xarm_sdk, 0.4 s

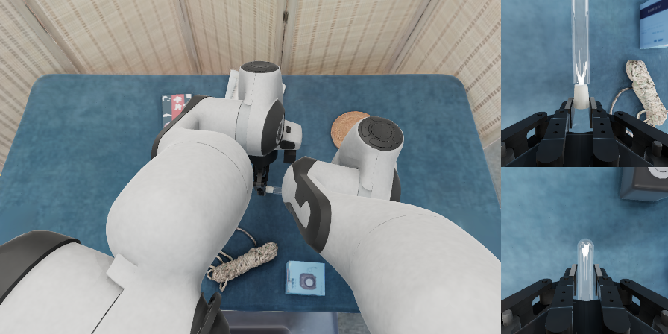R 476 -194 92, 0 -1 -100, -100 8 0, 18. L 495 -16 88, -38 -5 -92, -92 9 38, 18. Camera 230 -7 857, 38 3 -92, 5 -100 -1
right.set_servo_cartesian([475.9, -194.5, 91.9, 179.9, -0.4, -94.9])
right.set_gripper_position(183)
left.set_servo_cartesian([494.8, -15.9, 87.8, 157.8, -4.3, -93.6])
left.set_gripper_position(179)

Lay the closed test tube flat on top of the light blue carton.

right.set_servo_cartesian([475.9, -194.1, 91.8, 179.9, -0.4, -94.9])
right.set_gripper_position(1)
left.set_servo_cartesian([493.7, -30.5, 88.0, 157.8, -4.2, -93.5])
left.set_gripper_position(4)
